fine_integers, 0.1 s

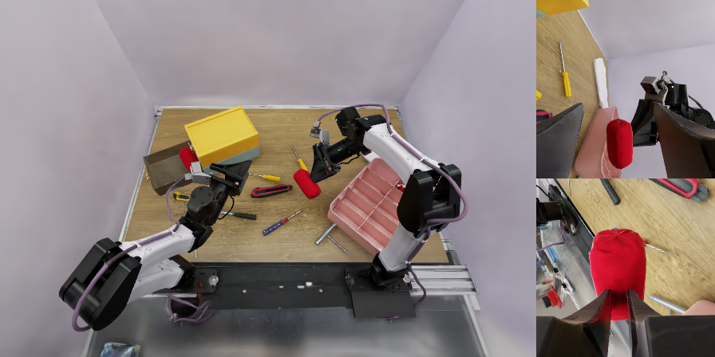R 280 -99 170, -12 76 -64, 41 -56 -72, 14. L 303 113 198, 94 -35 -1, -6 -18 98, 72. Camera -111 44 854, 50 -1 -87, -1 -100 0
27960,-9889,16975,-22086,-5390,-917,1427,30345,11286,19788,14740,8266,10827,7189

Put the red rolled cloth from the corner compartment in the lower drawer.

30956,-5717,20091,-20456,-4866,-1275,0,30369,11289,19719,14743,8270,10827,7210
